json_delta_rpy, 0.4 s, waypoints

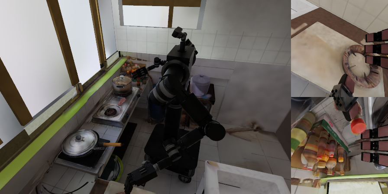R 623 -502 205, 15 31 -94, 98 11 19, 63, tips -27 91 161, -23 156 182, -25 179 158, -24 197 129. L 19 838 172, 62 -6 -78, -2 -100 7, 82, tips -27 -96 159, -5 -184 190, -12 -204 163, -11 -222 133. Camera -197 1288 1226, 30 -77 -56, -93 -37 0

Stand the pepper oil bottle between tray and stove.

{"right": {"position": {"x": -19.5, "y": -11.5, "z": 52.8}, "rotation": {"roll": -0.1, "pitch": 0.0, "yaw": -0.1}, "grip": 0.53, "thumb": {"thumb_x": 0.6, "thumb_y": 0.3, "thumb_z": -0.4}, "index": {"index_x": -0.5, "index_y": -0.6, "index_z": -0.5}, "middle": {"middle_x": -0.5, "middle_y": -0.6, "middle_z": -0.5}, "ring": {"ring_x": -0.1, "ring_y": -0.2, "ring_z": -0.1}}, "left": {"position": {"x": 0.1, "y": -0.2, "z": -0.3}, "grip": 0.67, "thumb": {"thumb_x": 0.4, "thumb_y": -0.2, "thumb_z": -0.3}, "index": {"index_x": -0.1, "index_y": 0.0, "index_z": 0.0}, "middle": {"middle_x": 0.0, "middle_y": 0.1, "middle_z": -0.1}, "ring": {"ring_x": 0.1, "ring_y": -0.1, "ring_z": 0.0}}}
